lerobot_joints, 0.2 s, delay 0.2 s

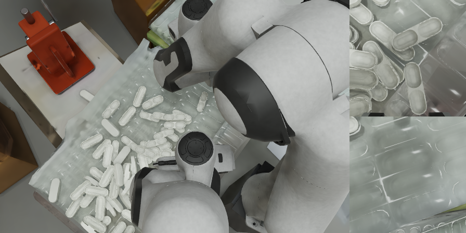R joints 9 14 -29 -150 16 162 -61, 390 -387 157, -1 -3 -100, 95 -32 0, 31. L joints -44 13 -14 -154 1 169 35, 205 -146 141, -3 -5 -100, -75 -65 5, 34. Camera 154 11 1088, 19 -24 -95, -79 -61 0
{"right_j1.pos": 9.0, "right_j2.pos": 13.6, "right_j3.pos": -29.4, "right_j4.pos": -150.5, "right_j5.pos": 15.7, "right_j6.pos": 162.2, "right_j7.pos": -61.2, "right_grip.pos": 40, "left_j1.pos": -44.4, "left_j2.pos": 13.2, "left_j3.pos": -13.7, "left_j4.pos": -154.4, "left_j5.pos": 1.1, "left_j6.pos": 169.2, "left_j7.pos": 35.1, "left_grip.pos": 43}

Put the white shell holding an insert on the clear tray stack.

{"right_j1.pos": 22.1, "right_j2.pos": 12.4, "right_j3.pos": -31.8, "right_j4.pos": -153.0, "right_j5.pos": 10.6, "right_j6.pos": 163.3, "right_j7.pos": -40.4, "right_grip.pos": 43, "left_j1.pos": -52.9, "left_j2.pos": 12.9, "left_j3.pos": -9.8, "left_j4.pos": -159.7, "left_j5.pos": -0.1, "left_j6.pos": 175.6, "left_j7.pos": 21.3, "left_grip.pos": 43}
